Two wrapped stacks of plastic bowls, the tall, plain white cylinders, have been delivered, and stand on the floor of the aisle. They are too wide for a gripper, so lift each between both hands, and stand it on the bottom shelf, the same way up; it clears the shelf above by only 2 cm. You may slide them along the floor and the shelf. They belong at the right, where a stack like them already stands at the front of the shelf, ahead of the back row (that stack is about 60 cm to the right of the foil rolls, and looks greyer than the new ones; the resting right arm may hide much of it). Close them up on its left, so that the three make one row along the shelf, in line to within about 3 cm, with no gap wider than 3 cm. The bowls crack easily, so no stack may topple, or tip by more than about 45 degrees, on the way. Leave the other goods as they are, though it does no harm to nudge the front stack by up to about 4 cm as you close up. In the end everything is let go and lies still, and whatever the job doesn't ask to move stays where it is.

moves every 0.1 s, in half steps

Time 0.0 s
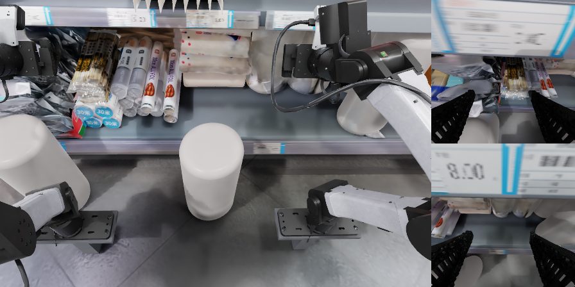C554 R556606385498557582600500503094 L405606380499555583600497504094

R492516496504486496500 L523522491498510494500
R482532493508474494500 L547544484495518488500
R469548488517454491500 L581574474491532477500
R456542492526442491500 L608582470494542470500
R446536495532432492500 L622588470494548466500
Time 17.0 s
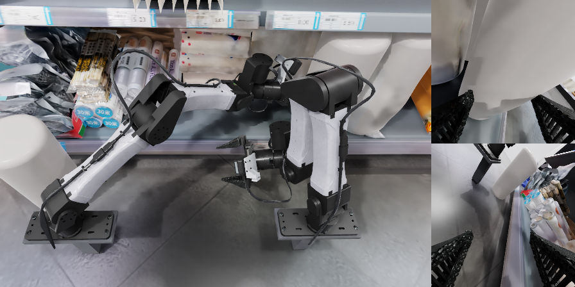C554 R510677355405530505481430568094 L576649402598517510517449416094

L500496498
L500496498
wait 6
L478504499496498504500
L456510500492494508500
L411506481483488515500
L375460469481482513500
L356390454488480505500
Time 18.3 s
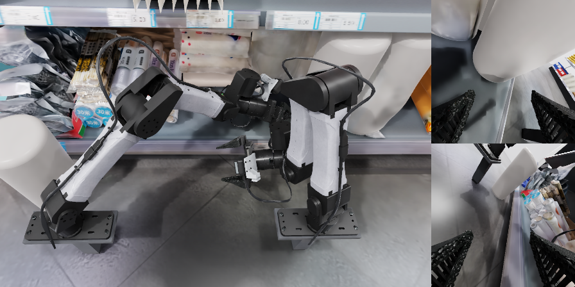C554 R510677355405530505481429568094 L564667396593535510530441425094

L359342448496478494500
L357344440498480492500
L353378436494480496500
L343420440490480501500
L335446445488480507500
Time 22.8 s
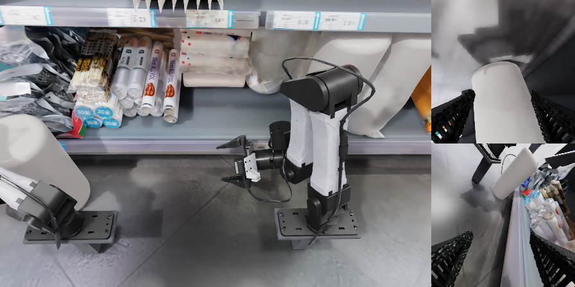C554 R510677355405530505481429568094 L362706350568570523499470595094

L534478492493500482500
L534478492493500482500
L534478492493500482500
L534478492493500482500
L530480492495500484500
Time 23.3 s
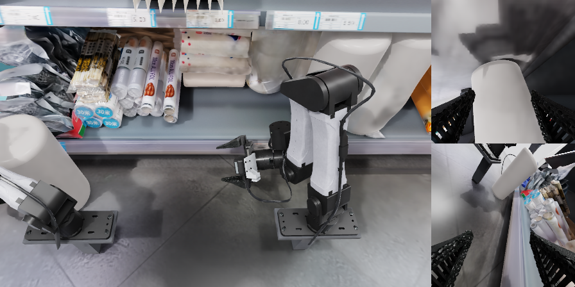C554 R510677355405530505481429568094 L363705350569569522499471596094

L526484491495500486500
L520488493497500490500
L510492497498500494500
L506496498
hold
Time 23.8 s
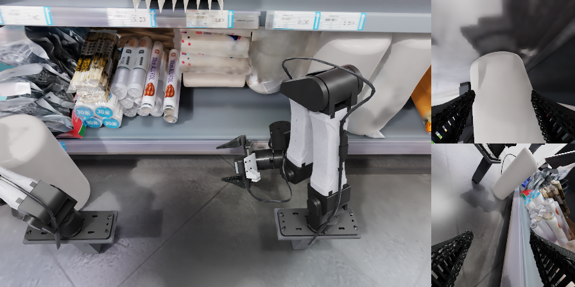C554 R510677355405530505481429568094 L366703349573565520497473596094

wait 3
L498498502504498502500
L498498500508496502500
L496494500514492505500
L492492504522488509500
L490488505527484513500
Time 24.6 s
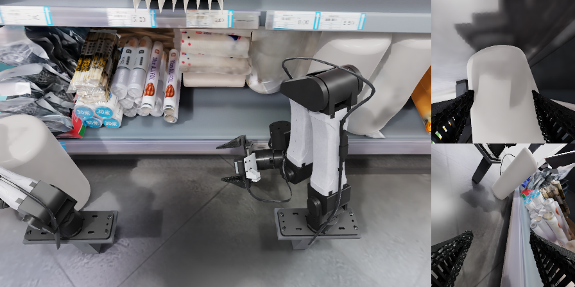C554 R510677355405530505481429568094 L370703348576562522494473596094

L488484505529484518500
L514480503521488513500
L538480502516488509500
L558482497512484507500
L562484495510478509500
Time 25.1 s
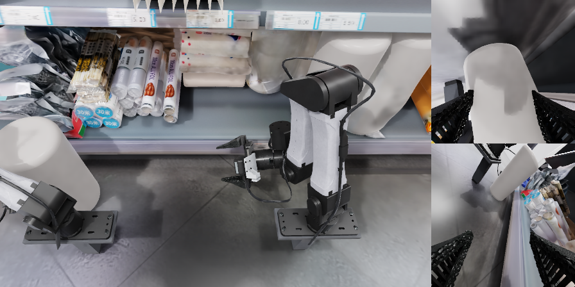C554 R510677355405530505481429568094 L381701345573560533485466593094

L562490495507478510500
L554494499507478514500
L552500507507482516500
L551502511507486516500
L553504515507494516500
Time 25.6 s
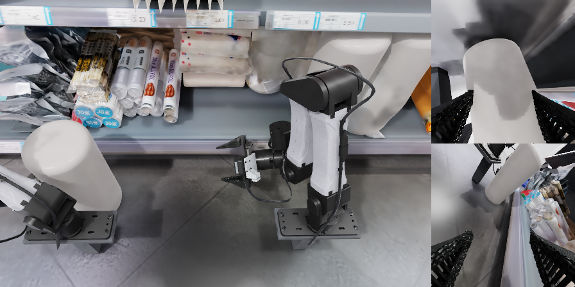C554 R510677355405530505481429568094 L397699342570559539477467591094

L559506517507500514500
L563506521509506515500
L565506521509508513500
L565506523509512513500
L565506527511514513500
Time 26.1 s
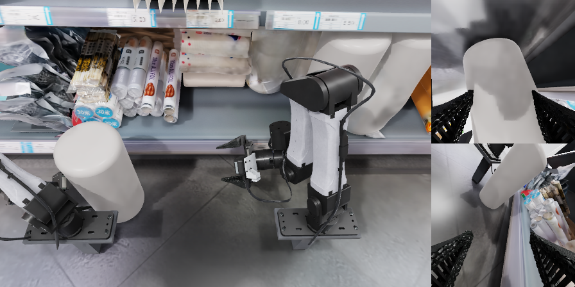C554 R510677355405530505481429568094 L418699343573560532485467593094

L564506531511516513500
L564508535513516511500
L562508539514516509500
L560506545516514507500
L557504549518512505500
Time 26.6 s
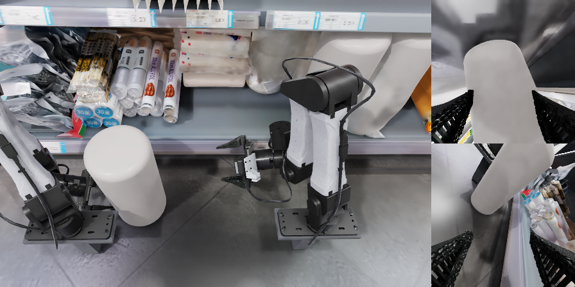C554 R510677355405530505481429568094 L435700343578561517505468594094

L559502555518512505500
L561500557520510503500
L563496561522510501500
L567492566522506497500
L570490568522506495500
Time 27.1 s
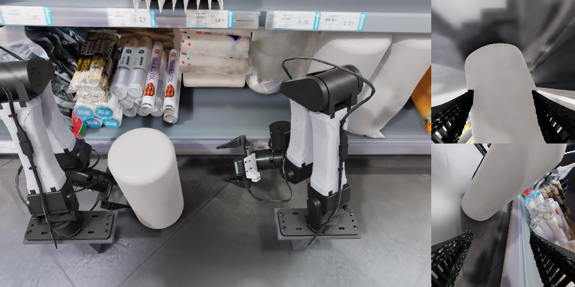C554 R510677355405530505481429568094 L450701344578562504521468593094

L578486570524504493500
L584484571525504489500
L585482567523500489500
L585482565521496487500
L577480564523492487500
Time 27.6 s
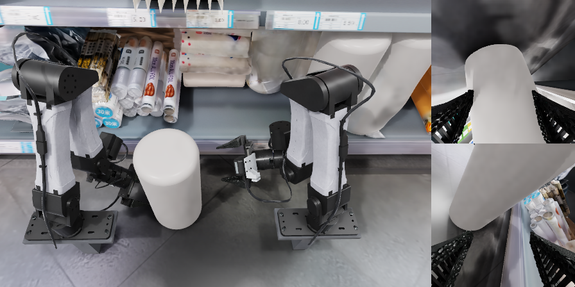C554 R510677355405530505481429568094 L465702345579561496529469591094

L571480564523490487500
L559476563525490489500
L551474565527490489500
L537474562527490489500
L529474562527492487500
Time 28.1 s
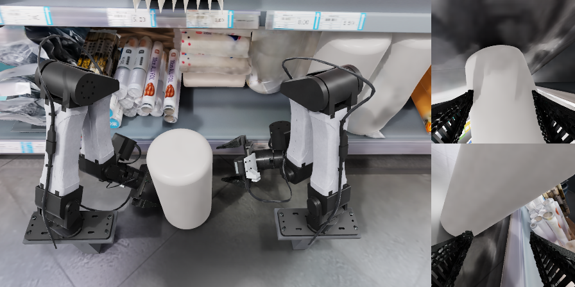C554 R510677355405530505481429568094 L471703346579562496527471592094

L495470556539498488500
L467464552553504489500
L444460537569518492500
L435458517578534496500
L450456493586552497500
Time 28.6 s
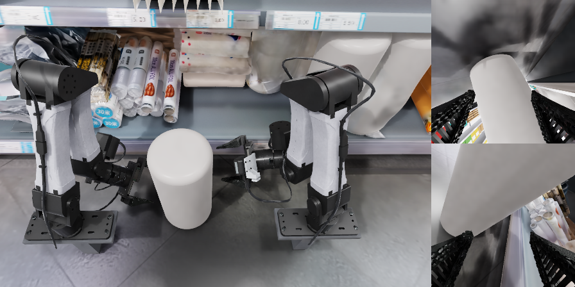C554 R510677355405530505481429568094 L463701348578562506528456585094

L461460476588564499500
L480458465590574495500
L492452466595580491500
L509438474609586482500
L521428483620588474500
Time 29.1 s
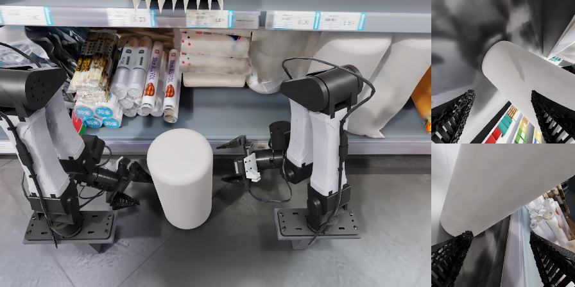C554 R510677355405530505481429568094 L457695340580560501554427541094

L538414496630588467500
L552404505636586461500
L562404509628578461500
L563408511618568462500
L547432517584544470500
